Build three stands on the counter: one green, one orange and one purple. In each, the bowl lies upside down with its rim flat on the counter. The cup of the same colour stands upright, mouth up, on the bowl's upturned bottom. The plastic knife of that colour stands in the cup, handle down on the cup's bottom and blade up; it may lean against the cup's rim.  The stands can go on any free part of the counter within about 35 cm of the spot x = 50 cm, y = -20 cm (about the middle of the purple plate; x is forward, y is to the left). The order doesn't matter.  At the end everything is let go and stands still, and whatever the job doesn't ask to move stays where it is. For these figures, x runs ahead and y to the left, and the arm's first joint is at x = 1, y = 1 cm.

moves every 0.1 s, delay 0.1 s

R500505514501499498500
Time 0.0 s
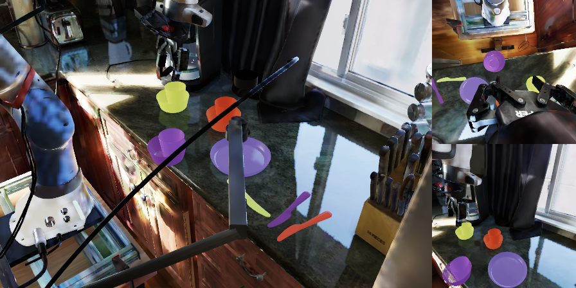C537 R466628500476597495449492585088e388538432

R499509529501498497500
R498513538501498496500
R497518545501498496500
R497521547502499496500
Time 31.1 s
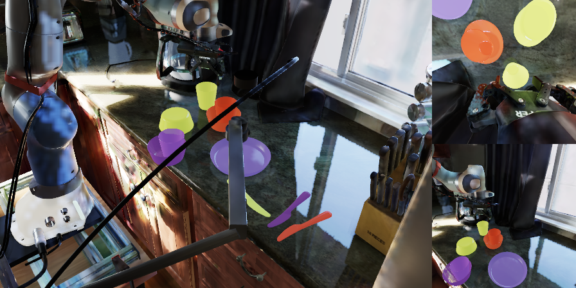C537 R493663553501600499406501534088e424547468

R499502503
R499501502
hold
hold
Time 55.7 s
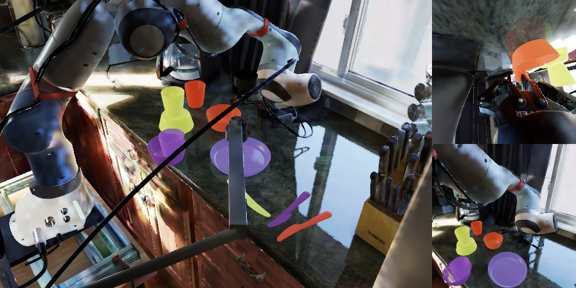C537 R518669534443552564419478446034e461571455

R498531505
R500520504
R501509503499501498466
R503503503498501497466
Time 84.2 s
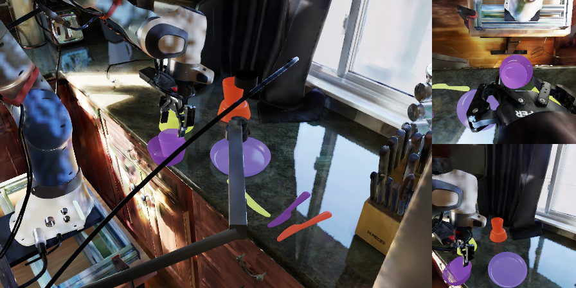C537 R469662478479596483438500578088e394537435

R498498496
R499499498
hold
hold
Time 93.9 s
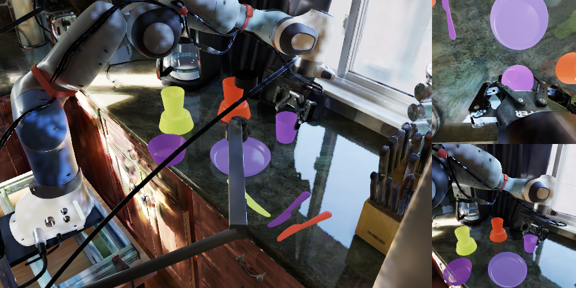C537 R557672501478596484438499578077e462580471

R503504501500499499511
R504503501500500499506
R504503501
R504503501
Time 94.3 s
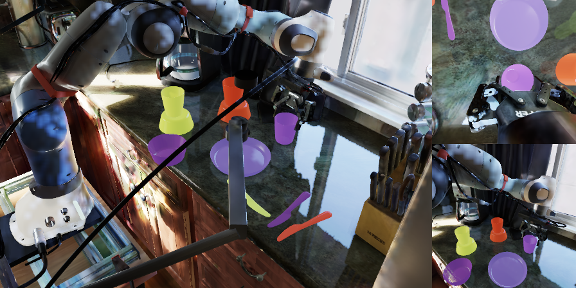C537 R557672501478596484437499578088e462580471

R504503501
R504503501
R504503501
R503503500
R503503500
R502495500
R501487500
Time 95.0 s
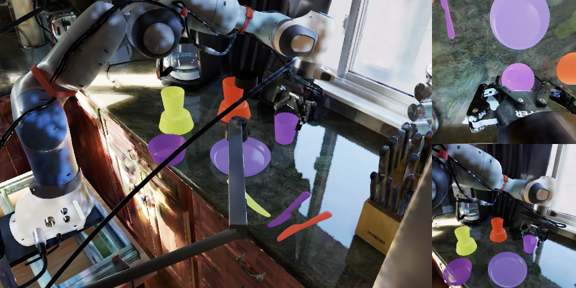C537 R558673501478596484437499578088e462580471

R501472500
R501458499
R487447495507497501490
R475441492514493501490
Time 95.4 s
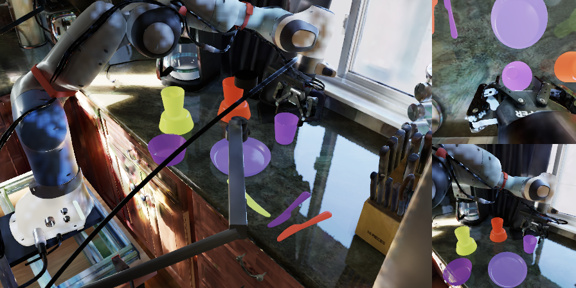C537 R559668502480597485437499578087e461578470

R457445487521490502482
R444451483525489502490
R436463482525489501482
R431472483523490500490
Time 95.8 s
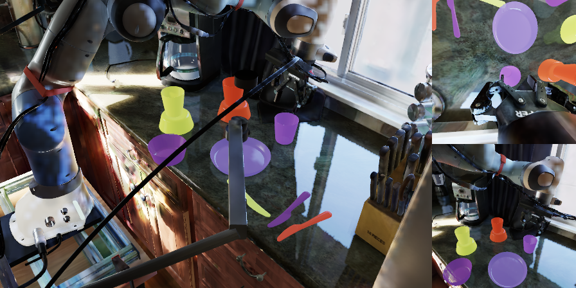C537 R554653500481598500430486570067e453565463

R437481486519491499492
R437487488519492498490
R438490488519491497490
R444492489518492497492
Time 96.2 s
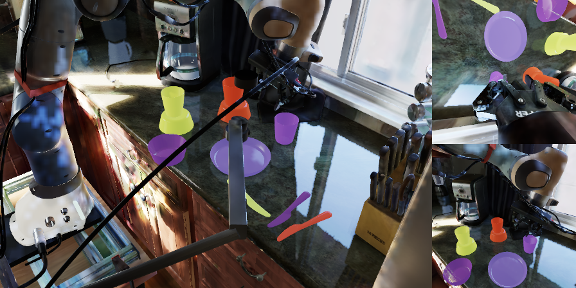C537 R539648496480596518424473560052e440551454

R444493487518492495491
R444494487519492494490
R449495489517493494493
R448498488518493494500
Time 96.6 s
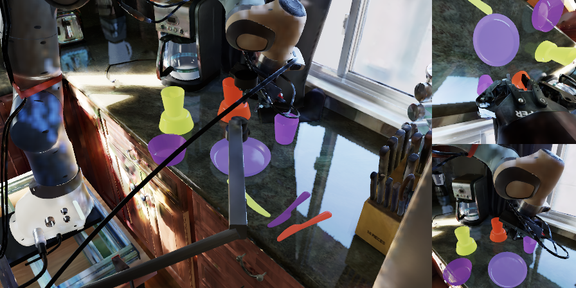C537 R526647492481592533419466548038e428544448

R448500488519493493500
R453501489517494493500
R452504488517494492500
R452506488518494491500
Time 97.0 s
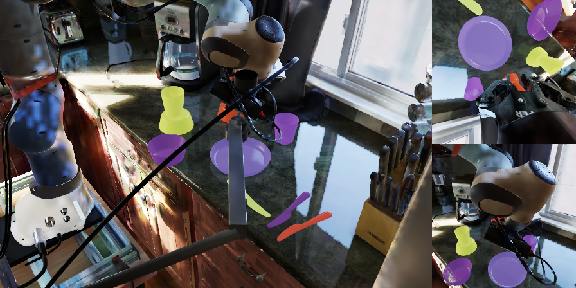C537 R513649489482586547415462536038e418540444

R457505490517495491500
R457508489518495490500
R457510489518495489500
R461509491517496489500
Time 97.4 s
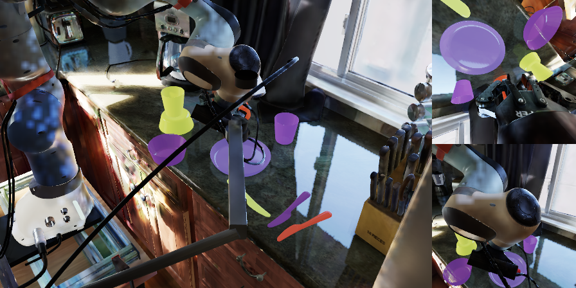C537 R501654485484578561411462524038e411538440

R461512491517496489500
R464512492517496489500
R467511493516497489500
R477504495512498491500
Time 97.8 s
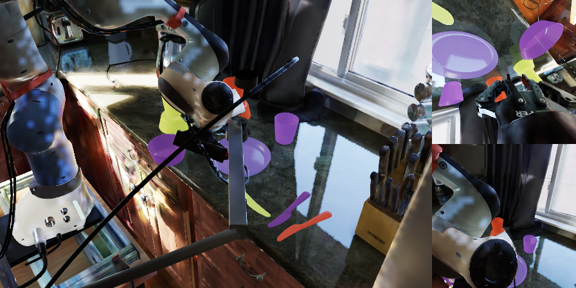C537 R489662482487568573406468514038e407538438

R482501497511498492500
R486498499510498493500
R487498500511498493500
R488498500510498494500
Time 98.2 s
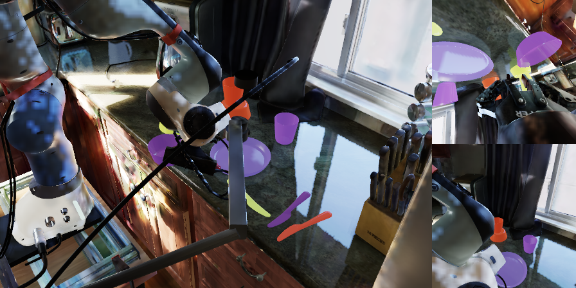C537 R485665480490563577405472510038e407538437

R490499500509499495500
R493499500508499496500
R494498500508499496500
R495498500508499496500
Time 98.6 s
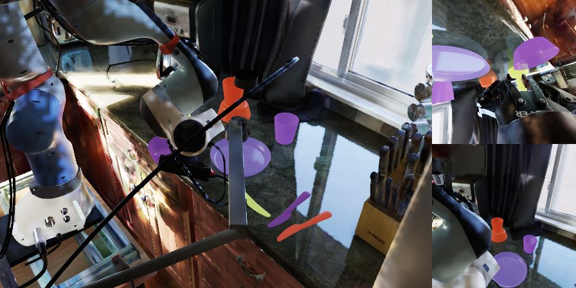C537 R481667480491559580403475508038e408538436

R495498500508499497500
R497497500507499497500
R500495501505500498500
R502493501504500498500
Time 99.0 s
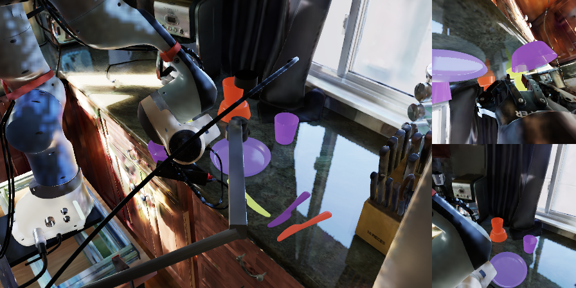C537 R479669479491556582403477506038e410538436

R502492502504500498500
R503491502504500498500
R503491502504500498500
R503492501503500499500
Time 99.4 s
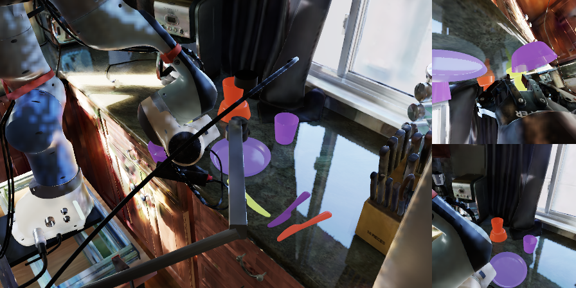C537 R479668479491555583403477505038e411538436

R503494500
R503496500
R502497500
hold
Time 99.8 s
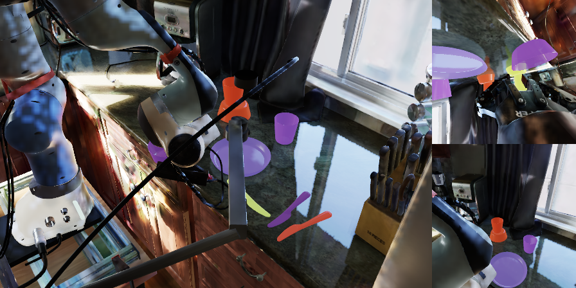C537 R479667479492554584403478505038e410538436

hold
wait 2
R499512506
R498524511
R498534511
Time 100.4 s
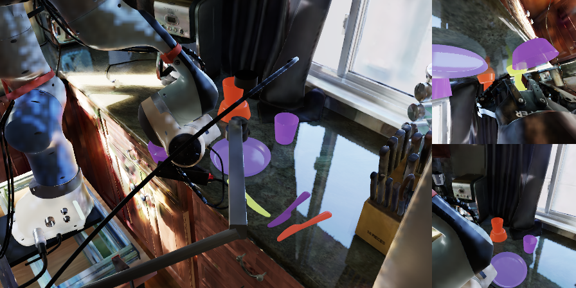C537 R480667480492553584403478505038e411538437

R496543508
R497537504
R499528501497499500500
R502518500497499500462
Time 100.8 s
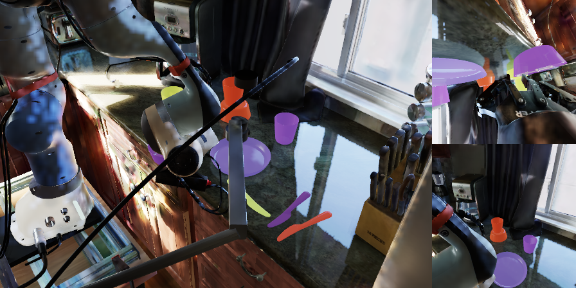C537 R478674482492551586403478505038e418540438

R503511501497500499462
R503509501497500500466
R501508501497500500476
R500508501497499500485
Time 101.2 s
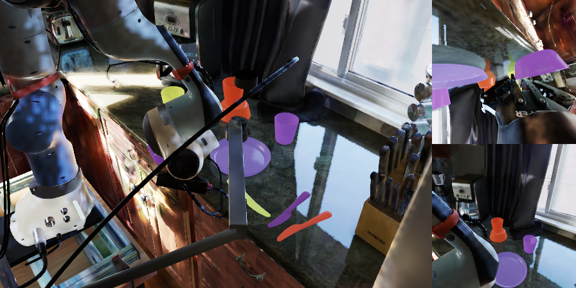C537 R479676482493552585403478505010e421541439

R500506501498499500495
R500506500498500500495
R499506499498500501495
R499506498
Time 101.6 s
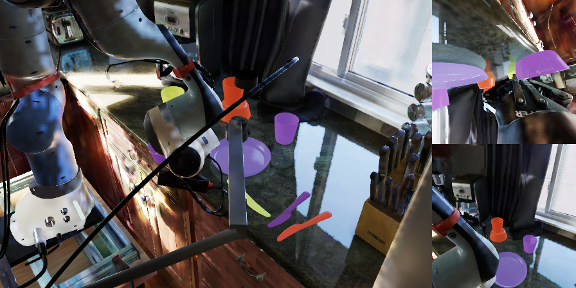C537 R479676483492553585402478505005e420541439

R499506498
R499506498
R499506498
R499491498
R499477498
R498455498
R497433498
R496439499498512519495
R493453499498525538495
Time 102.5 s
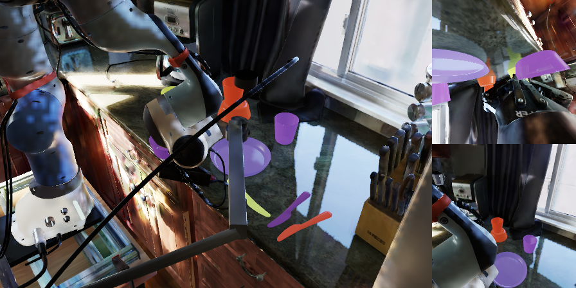C537 R481669483492555583403476506005e414539438

R488472499497535554495
R485486498497538562495
R485492497496540566495
R487493496496541568495
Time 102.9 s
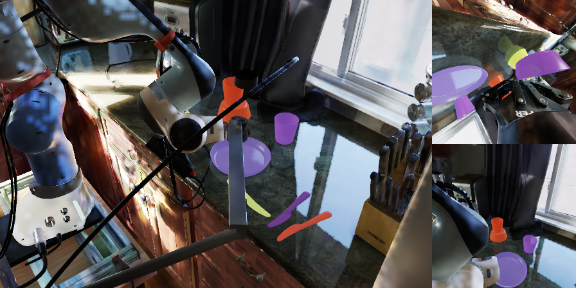C537 R482661483494554584432436536005e404537436

R489492496496542568495
R489492496496543569495
R490491496496543570495
R490491497496544571495
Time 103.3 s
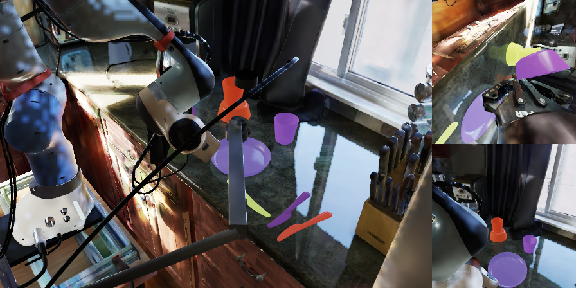C537 R482662483493554584502416554005e404537436

R490491497496545572495
R490490497496545573495
R490490497496546574495
R490490497496547575495
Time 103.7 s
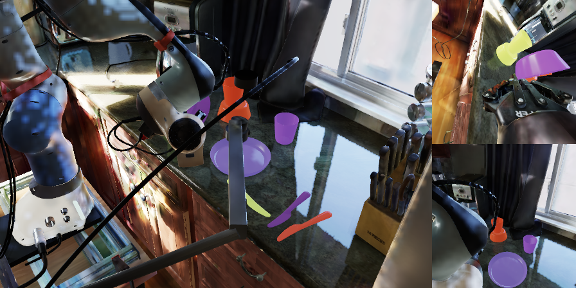C537 R481662483494554584570442543005e404537437

R490490498496548576495
R490489498496549577495
R505488496499539560496
R520487494502530543496
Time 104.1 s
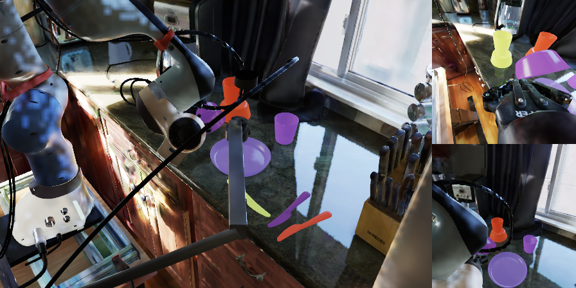C537 R481662482494555584600499507005e405537437

R534486493505522525496
R531488494506513514496
R535491494507510509496
R538492493508509507496
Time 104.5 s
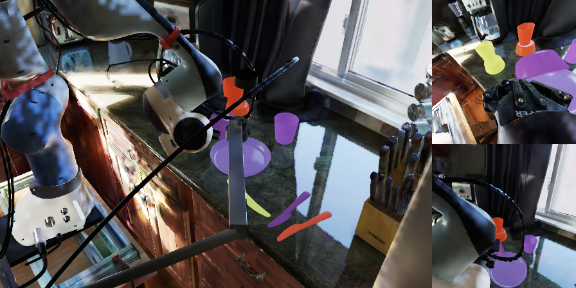C537 R489660481500553585596524485005e408538437

R545492492508510507496
R536492492507508506496
R537492492508507506496
R539492492509508505496
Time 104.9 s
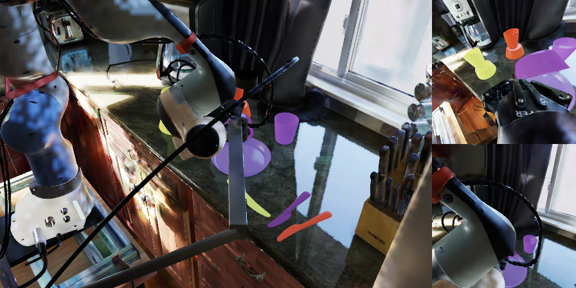C537 R502660480507550586594527477005e417540438

R545491491509509505496
R536492492508507505496
R538493491508506505496
R540493491509507505496
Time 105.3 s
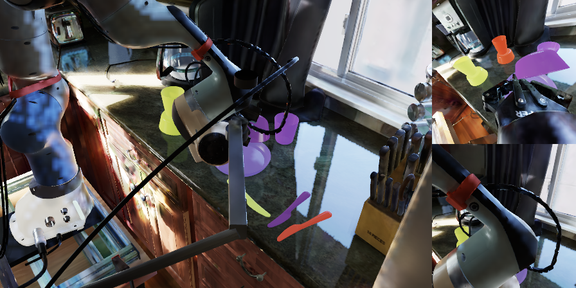C537 R514659479513546588591530471005e425542438

R546493490509508505496
R536494491508506505496
R538495491509506505496
R540495491509507505496
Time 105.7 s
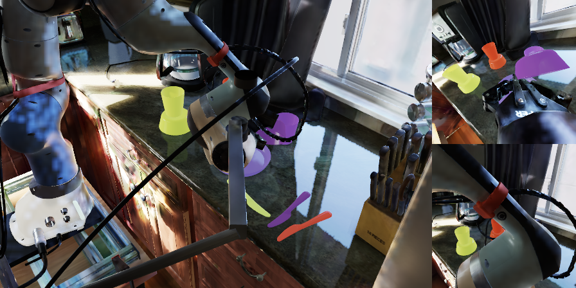C537 R525659477518542589589532467005e432545439

R546495489510508505496
R536495490509506504496
R538497490509506504496
R540499490509506505496
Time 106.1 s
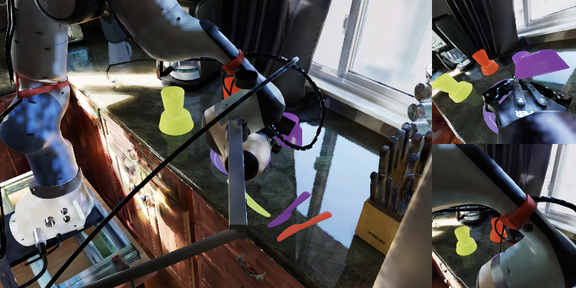C537 R537660476524538589585535462005e440549439

R543499490510507505496
R536498491509505504496
R531503492509505504496
R525505493508504504496
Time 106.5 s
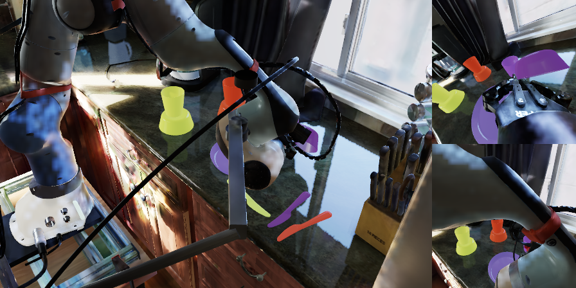C537 R549662474530534589582539457005e447555439

R521505493508504503496
R517504493508503503496
R514501494507502503496
R512499494507502502496
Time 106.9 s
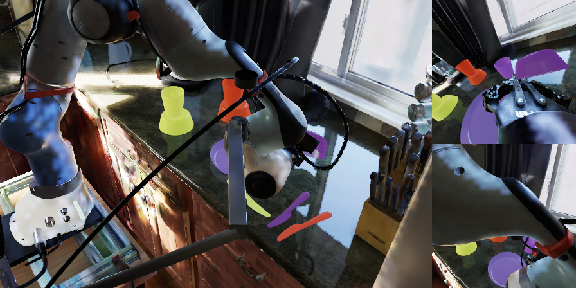C537 R554665474533532589580541456005e452559438

R510497494507501502496
R509496494507501502496
R509496494506501502496
R508496494506501502496
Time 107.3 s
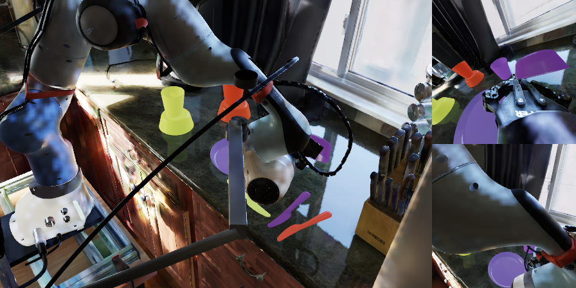C537 R557668473535530589579542455005e455561438

R506494495506501502496
R503493495505501502495
R501491495505500502496
R500490495505500502496
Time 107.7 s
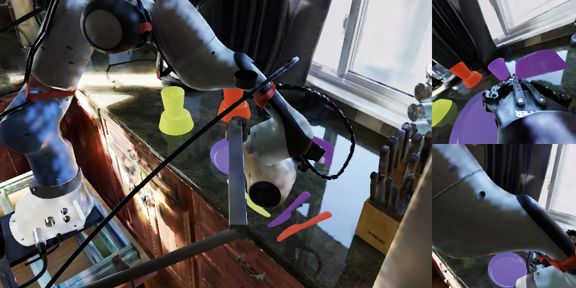C537 R559669473536529589578543455005e456563438

R500490495505500502496
R499490495505500502496
R499492495504500502495
R499495497
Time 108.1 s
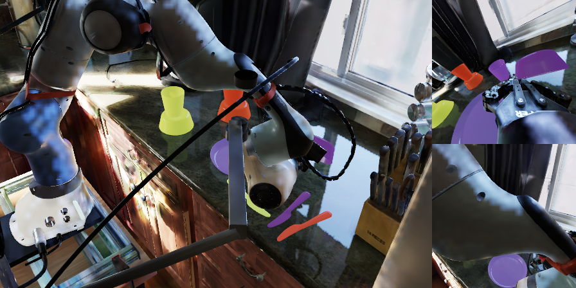C537 R560667472536527589577545455005e456563437

R499498499
R499500502
R498501502
R499501502
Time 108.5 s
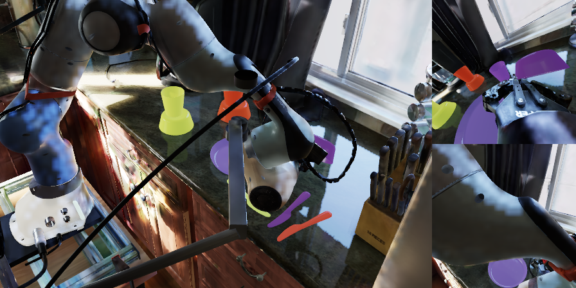C537 R560666472536525590577547456005e456563436

R499501500
R499502500
R499502499
R499502499
hold
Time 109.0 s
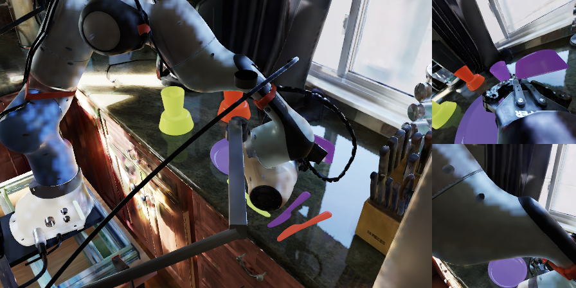C537 R559666472535525590577547457005e456563436

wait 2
R500511499498500499495
R500523499497499498495
R500522499497499498495
R501517499497499498496
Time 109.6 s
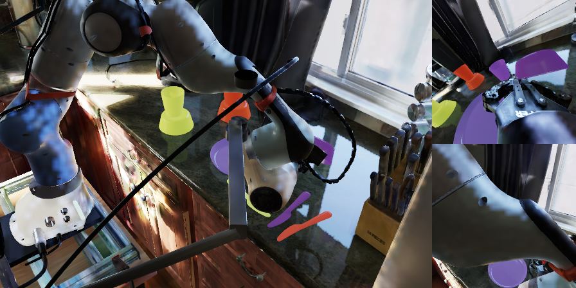C537 R559669472535526590577547457005e457564436

R502510500498500498516
R502503500498500498515
R501502500498500498515
R501502500499500498505
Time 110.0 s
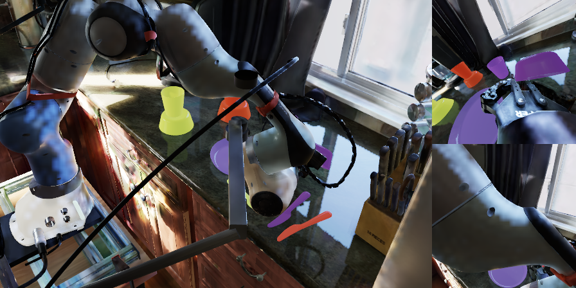C537 R559671472534527590577546457018e459566436

R500503500
R500503500
R500502500
hold
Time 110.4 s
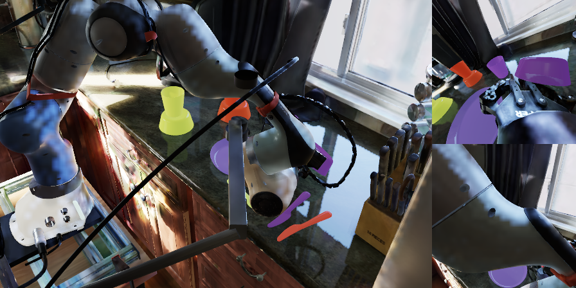C537 R559672472534527590578545457021e459566436

hold
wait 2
R500506500495499495500
R500512499489497490500
R499517499485494486500
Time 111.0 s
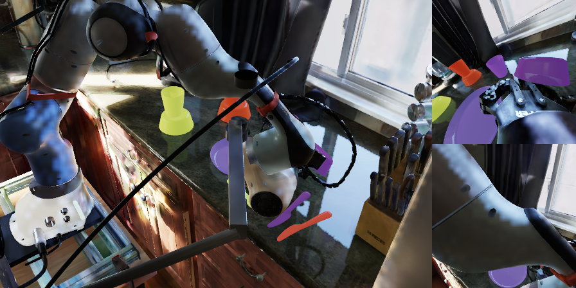C537 R559673471535528589580541456021e459566437

R498519499483493485500
R496519497483491485500
R495517496482490485500
R495516495482489485500
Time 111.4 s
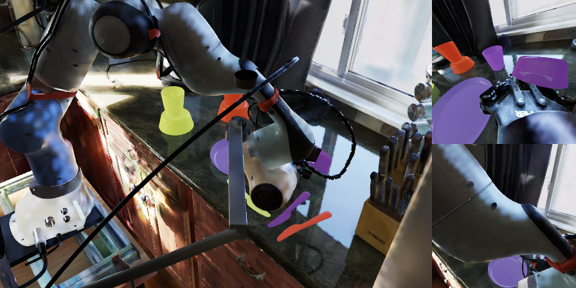C537 R560679471535537586587521456021e459566439

R495514494482489485500
R495509492488492489500
R494505490493495494500
R492501484497497497500
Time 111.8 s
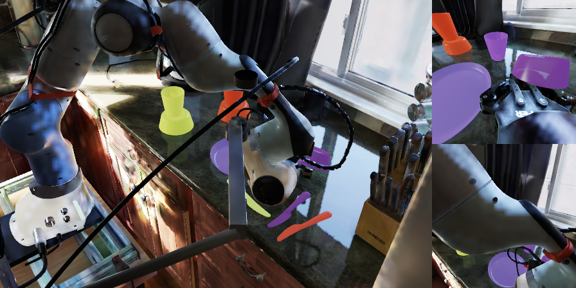C537 R559683470533546583592502462021e459566441

R489500480
R486498475496498501500
R482495472495498503500
R482479474489498505500
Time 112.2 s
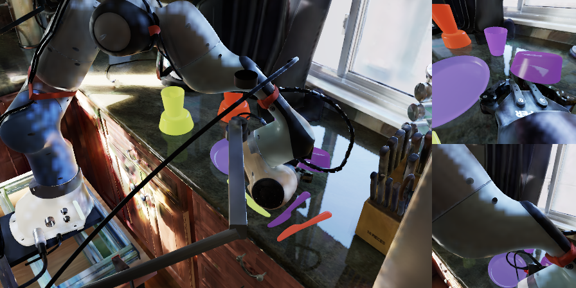C537 R558684464533549581593499463021e458565440

R482464476485500508500
R486446499482503511533
R489432523480506513533
R490430545480508514540
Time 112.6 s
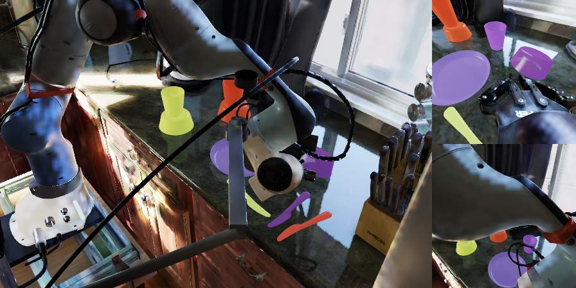C537 R557677457529563572593499464028e452559441

R490434555479510514540
R489450553482510513540
R489466546484510511537
R490478538486509510527
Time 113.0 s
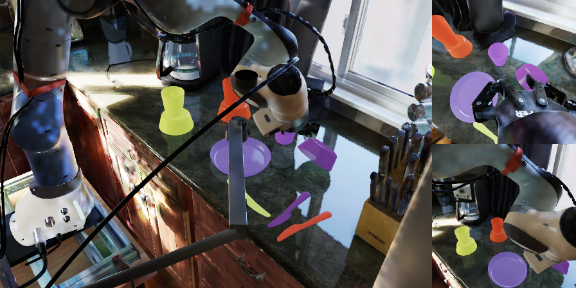C537 R558658475525580555590501457066e439549449

R491490521490507508518
R494498523490507508508
R498503526489508508500
R500505532488508508500
